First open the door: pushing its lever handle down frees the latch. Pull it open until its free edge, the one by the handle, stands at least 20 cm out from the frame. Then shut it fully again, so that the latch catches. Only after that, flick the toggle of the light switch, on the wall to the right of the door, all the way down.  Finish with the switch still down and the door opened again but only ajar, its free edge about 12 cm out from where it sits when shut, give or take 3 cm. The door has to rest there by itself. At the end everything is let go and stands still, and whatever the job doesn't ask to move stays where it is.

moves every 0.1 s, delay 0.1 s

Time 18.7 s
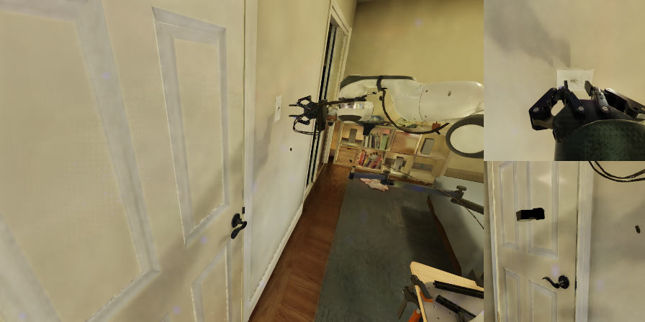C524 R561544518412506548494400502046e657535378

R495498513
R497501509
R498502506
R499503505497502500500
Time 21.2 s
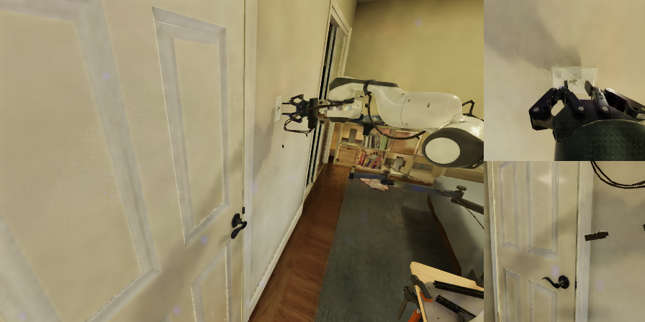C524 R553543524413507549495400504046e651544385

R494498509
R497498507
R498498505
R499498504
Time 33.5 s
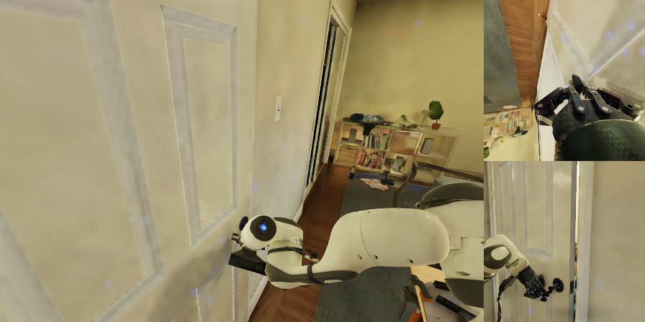C524 R508666413487579560405473514022e608566321

R527494462475507518490
R522490461470507522490
R516485465466504525490
R510481468463503526490
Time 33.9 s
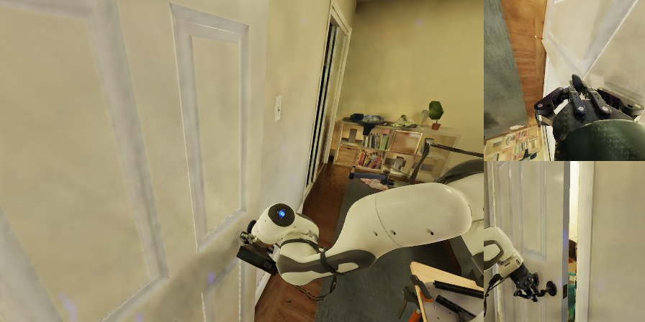C524 R512662405475588541412462529022e616552327

R506478474464501526490
R504476479466500526490
R504478484472500523490
R504480489476500520490
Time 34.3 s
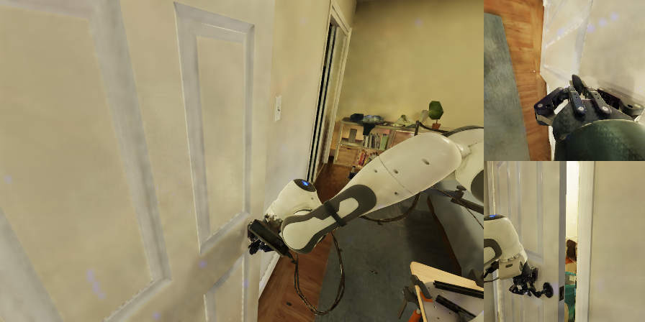C524 R513655399452587508424454546022e627540347

R503486492483500515490
R502490495489500511490
R502495496494500506490
R501498497497500503490
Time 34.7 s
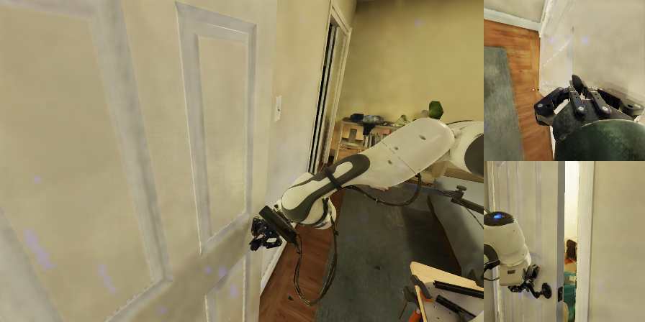C524 R513651398441580495430452554022e634537358

R501499497
R501500497
R501500497
R501500497
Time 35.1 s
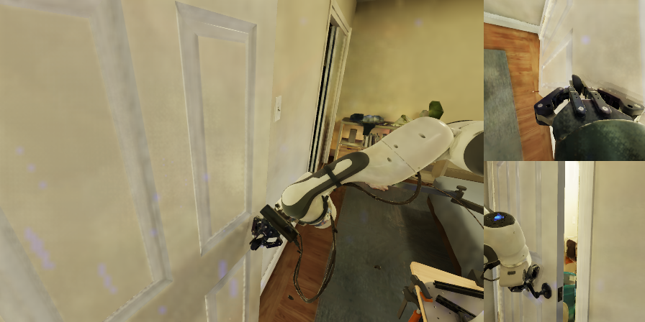C524 R513651398440580494431452554022e635537359

R501500497
R501500498
R501500498
R501501498
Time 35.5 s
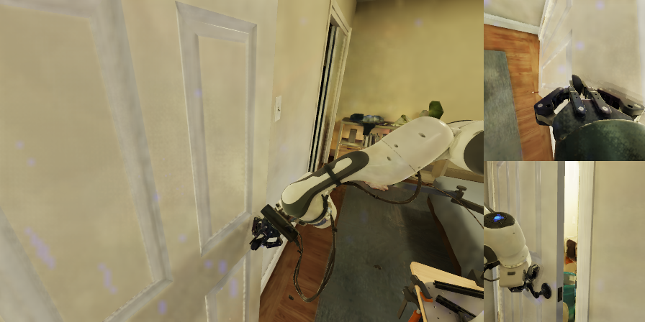C524 R513651398440579494431452554022e635537359

hold
hold
hold
R500501499500500500524
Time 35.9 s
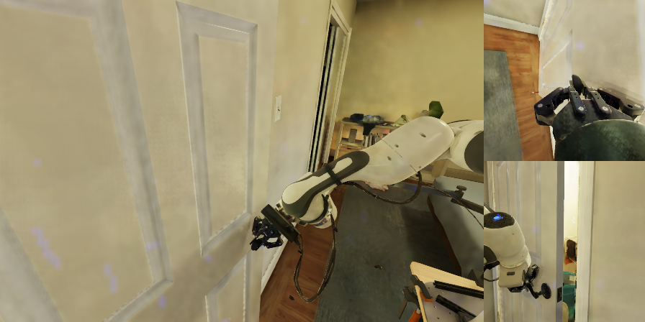C524 R514651398440579494431452554022e635537359

R499500499500500500524
R499500500500500500524
R499499503501501500515
R500499508501501500505
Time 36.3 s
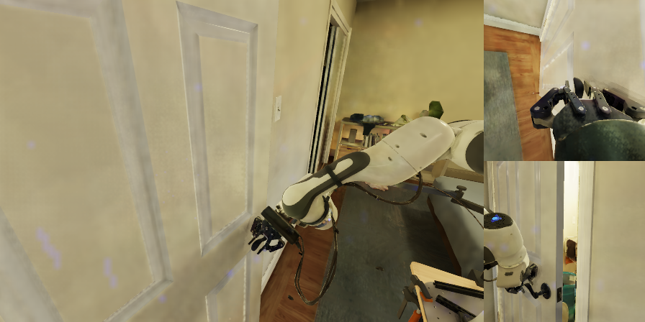C524 R513651395440580492430452554046e635537359

R500499508
R500499508
R499498506
R498498504
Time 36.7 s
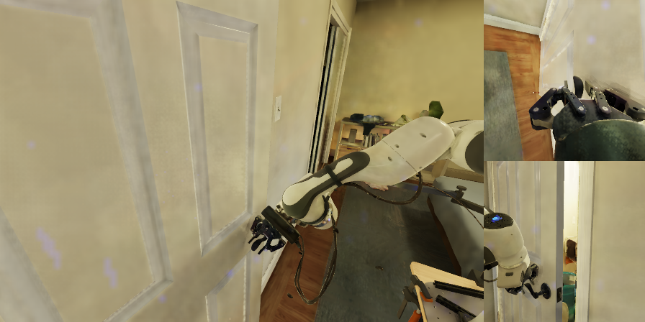C524 R514651397440580493431452554046e635537359

R498498502
R498499501
hold
R502495500
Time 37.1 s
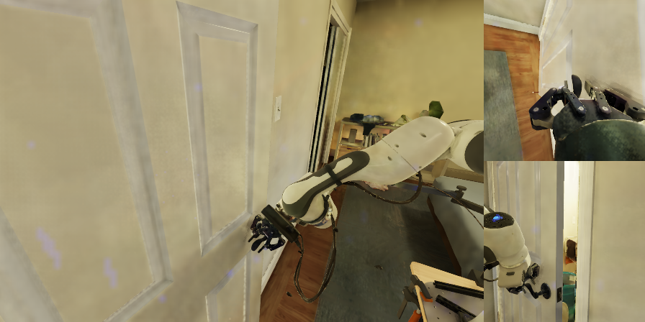C524 R514650398440579494431452554046e636536359

R506491500
R515481500
R523474499
R534466497499500499508
R543461494498499499508
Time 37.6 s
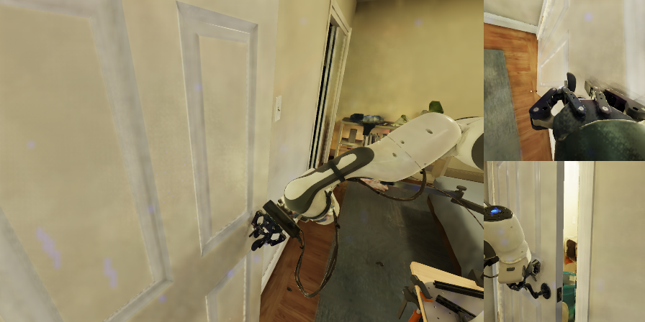C524 R516644400439579496432450553047e640533357

R549458492497499499533
R553458490497500498527
R551463488497500498530
R548469487497500498521
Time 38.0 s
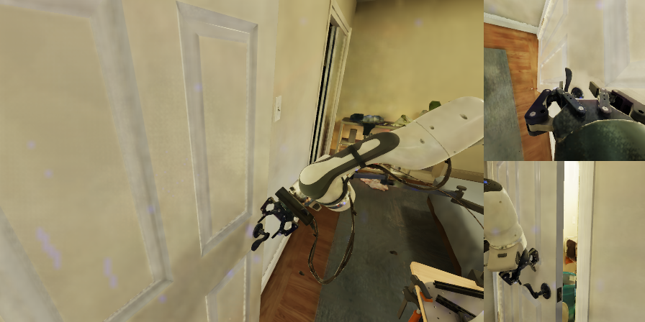C524 R526631400438578496432449553076e650525351

R541479487497499498511
R534486488497500497500
R524495490497500497500
R517500492497500497500
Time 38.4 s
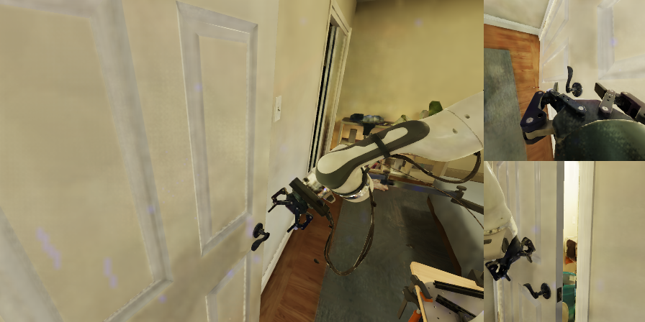C524 R534624399438578496432449553087e658521346

R512503493497499498500
R509504494497499498500
R508504495497499498500
R508503496497500498500
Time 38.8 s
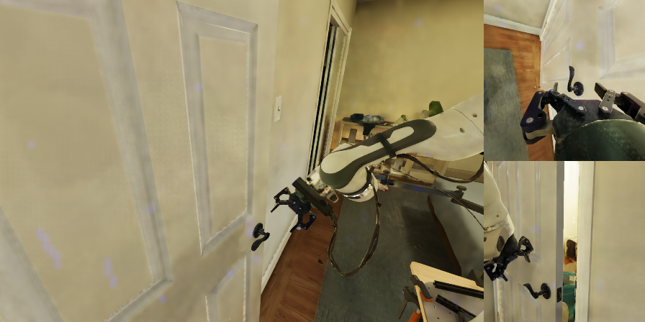C524 R536624398439579496432450553087e660520344

R507502497
R504500497
R502499497
R500499498
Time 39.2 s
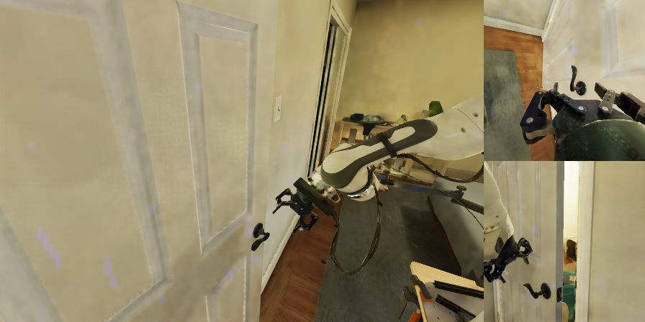C524 R538625397440580494431452554087e660520344

hold
hold
hold
hold
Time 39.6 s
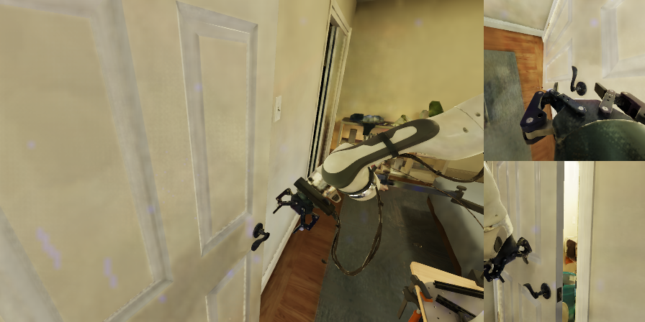C524 R538625397440580494431452554087e661520344

hold
hold
hold
hold
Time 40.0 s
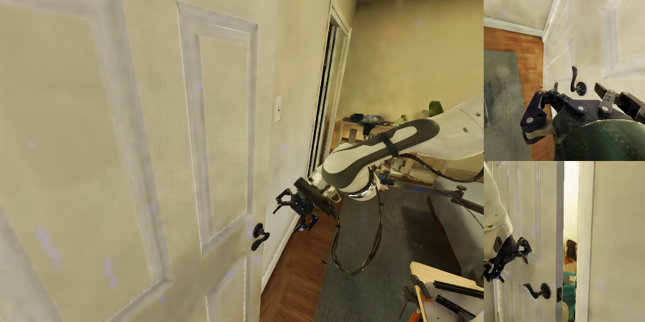C524 R538625397440580494431452554087e661520344

hold
hold
hold
hold
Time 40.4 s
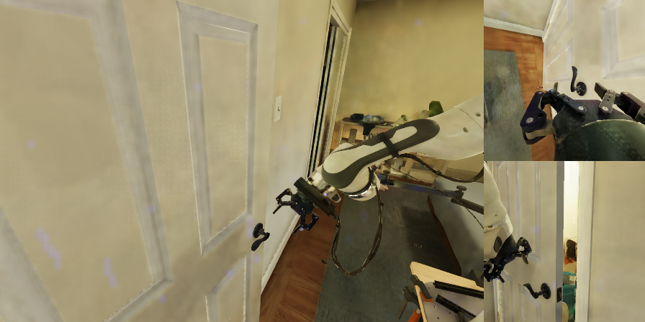C524 R538625397440580494431452554087e661520344

hold
hold
hold
hold
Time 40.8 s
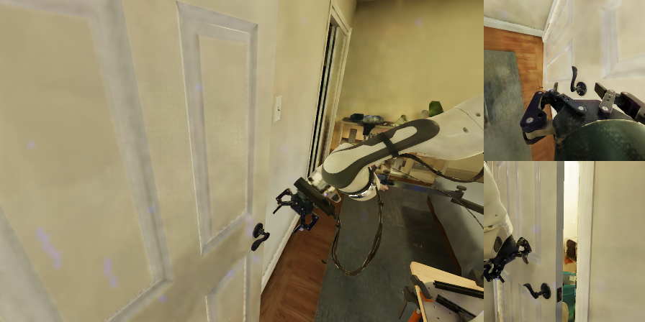C524 R538625397440580494431452554087e661520344

done
